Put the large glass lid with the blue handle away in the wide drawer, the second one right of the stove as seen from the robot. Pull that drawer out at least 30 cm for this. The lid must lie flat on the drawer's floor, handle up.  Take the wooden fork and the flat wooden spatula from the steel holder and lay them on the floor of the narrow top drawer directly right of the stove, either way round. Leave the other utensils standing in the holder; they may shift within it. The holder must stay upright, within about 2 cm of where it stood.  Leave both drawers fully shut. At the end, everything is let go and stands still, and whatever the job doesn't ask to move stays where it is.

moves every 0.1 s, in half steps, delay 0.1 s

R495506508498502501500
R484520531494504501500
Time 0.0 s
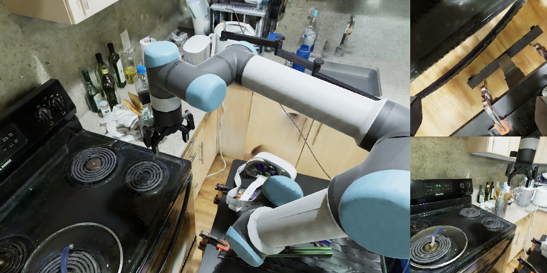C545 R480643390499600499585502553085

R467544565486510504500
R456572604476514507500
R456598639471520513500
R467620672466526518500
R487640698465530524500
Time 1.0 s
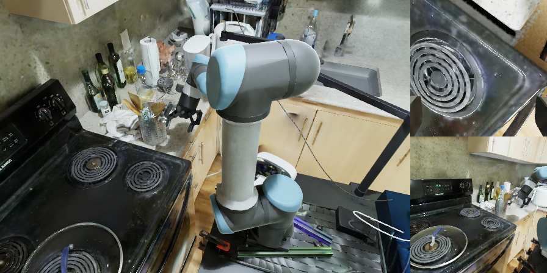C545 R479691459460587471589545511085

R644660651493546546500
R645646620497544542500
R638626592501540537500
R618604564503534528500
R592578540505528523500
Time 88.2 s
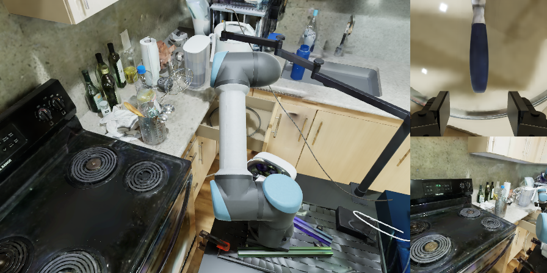C545 R551736561534594503490500599045

R604502540480506494500
R634498543475506494500
R656494537473506493500
R668490526471506494500
R671488511469506495500
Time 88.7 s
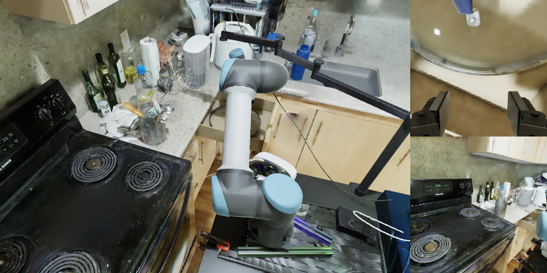C545 R576736569537592485494518598045

R665486498470506497500
R650484486471504499500
R630484479476504498500
R601488478481502500500
R565492484488502500500
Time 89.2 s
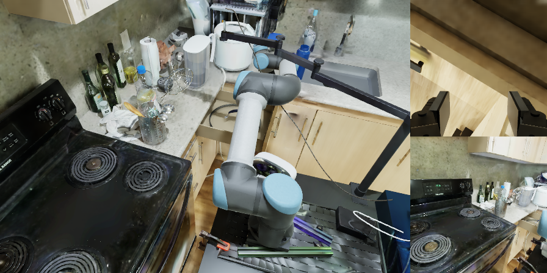C545 R608732567538585465498539592045

R532496490
R514500496
R508500498
R507498500
R507498500
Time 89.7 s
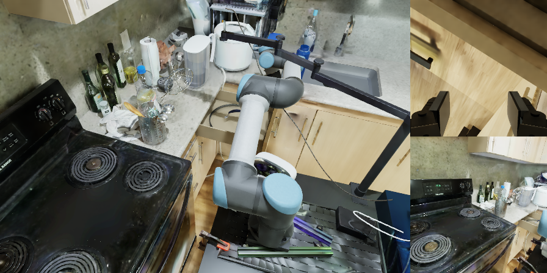C545 R613732565538584461498543590045

R507496500
R504498500
hold
R501496502
hold
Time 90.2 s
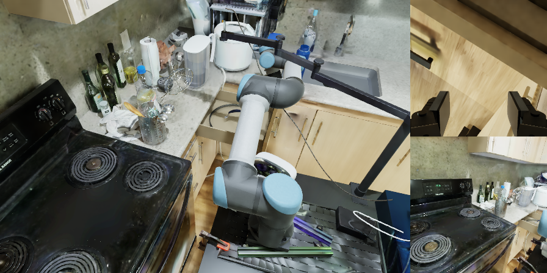C545 R614732565538584461498542591045

hold
R513520483495504508500
R544570441487516529500
R575630384479532557500
R586664345475546578500
R574658336479552585500
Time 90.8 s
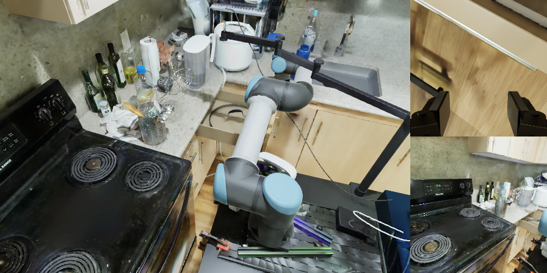C545 R623745553514586451499550587045

R553626360487550576500
R530580407494536553500
R512538458497518525500
R500514488497504507500
R496506498
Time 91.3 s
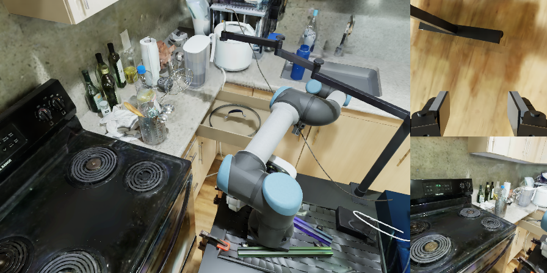C545 R632765530463577448500556583045

R496506498
R495506499
R496504500
R496504500
R496502500
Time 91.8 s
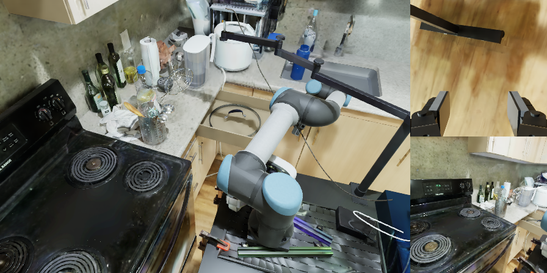C545 R632766530463577447500557582045

hold
hold
R493502504503502505500
R477512509509506515500
R457524517520512532500
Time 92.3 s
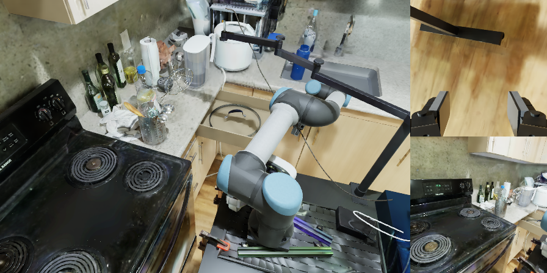C545 R631766530462576448499556583045

R439530527528518546500
R434526542537522553500
R438522552542526554500
R449516554543528551500
R464508552540528543500
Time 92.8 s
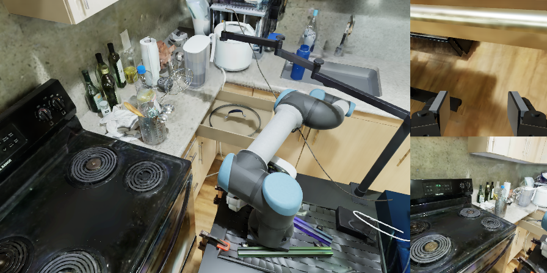C545 R617772539430567475497532595045

R478504544534524533500
R491502527522516521500
R500500512511508510500
R503502501
R503502498
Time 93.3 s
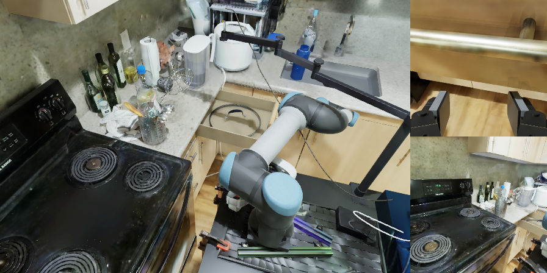C545 R613772547416554498506513599045

R506498499
R506498499
R504498500
hold
hold
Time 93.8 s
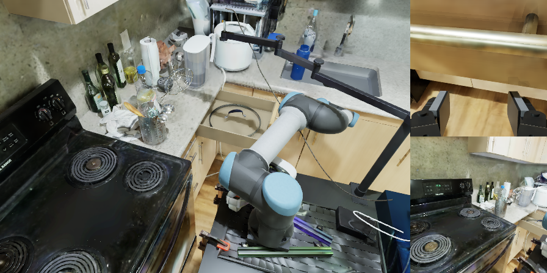C545 R613772546416554498506513599045

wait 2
R489498505500500500460
R477500509500500500460
R468498513500500500460
R469498514500500500472
R466496514500500500486
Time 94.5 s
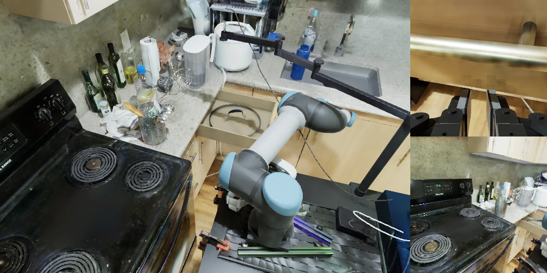C545 R610773547416554498506513599008

R464498515
R462498514
R464498515
R464496515500502500500
R462496514
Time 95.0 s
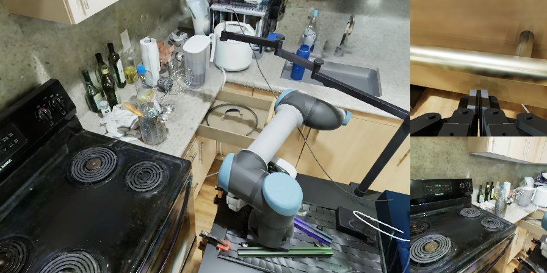C545 R604773550416554498506513599001

R460496515
R460498515
R462498514
R460496515
R460496515500502500499
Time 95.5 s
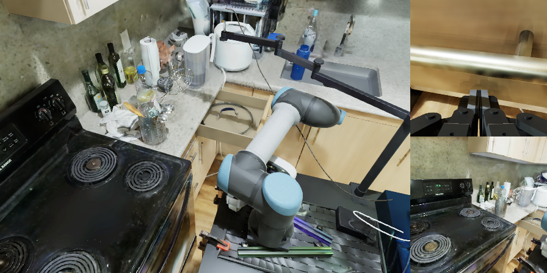C545 R597773553416554499508513599001

R462496514
R463496513
R463496513
R460496515
R460496515
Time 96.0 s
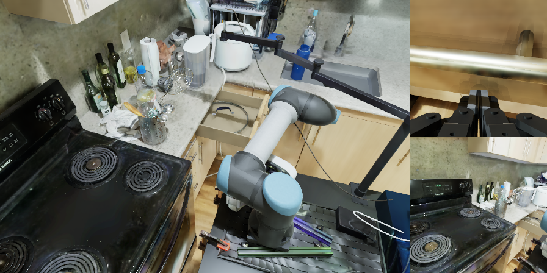C545 R590773555416554500509513599001

R460496515499502503499
R460496515
R460496515
R462496514
R463496513
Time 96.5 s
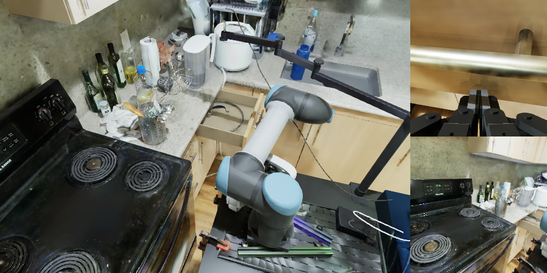C545 R583773558415553501510514599001

R462496514
R460496515
R460496515
R460496515500502500499
R460498515
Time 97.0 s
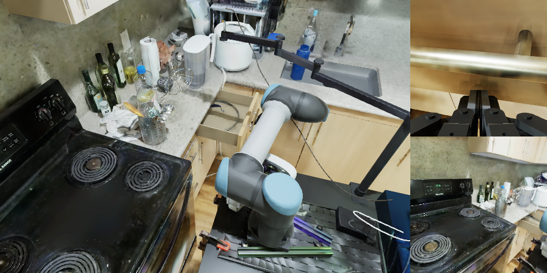C545 R576773560415553501510514599001

R459498513
R463498513
R462498511
R463498513
R459500513
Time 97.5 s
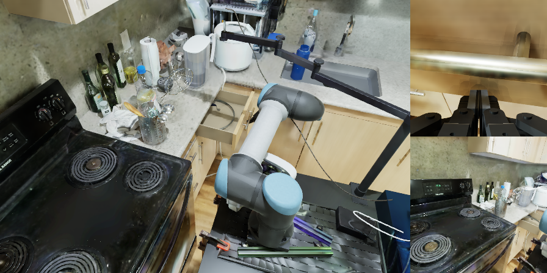C545 R570772563415553502511514598001

R459500513498502501499
R458502512
R458502512
R458502512
R460502511
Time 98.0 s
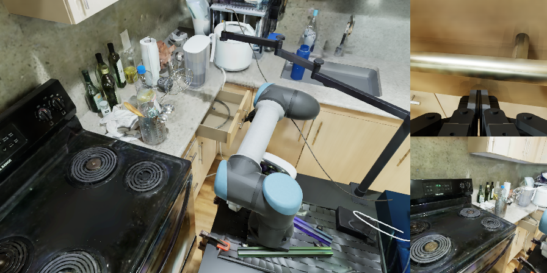C545 R563772566415553502512514598001

R461504509
R461504509
R460506511499502503499
R458506512
R458506512
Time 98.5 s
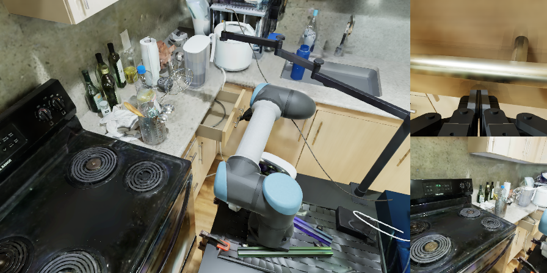C545 R556771568415553503512514598001

R457506510
R459506509
R460508508
R460508508
R459508509498502501499
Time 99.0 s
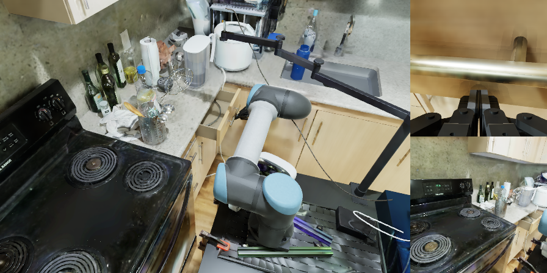C545 R550771571415553503513514598001

R457508510
R459508509
R459508509
R458508507
R458508507
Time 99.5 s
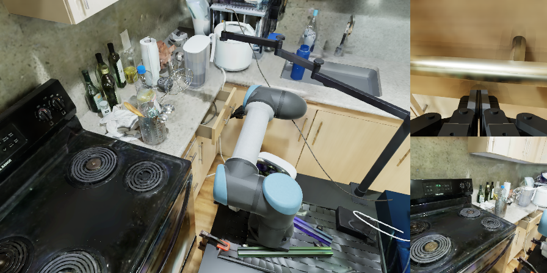C545 R543771574415553504514514598001

R460508508
R460508508498502501499
R459508509
R458508507
R458506507
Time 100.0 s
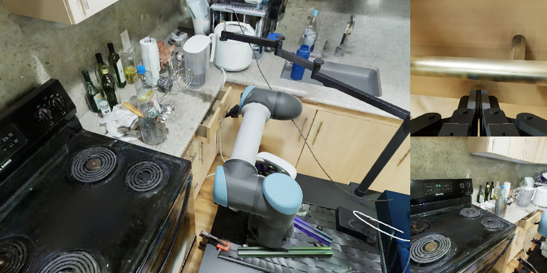C545 R536771576415553505515515598001

R458506507
R458508507
R459508509
R460508508499502503499
R464508506
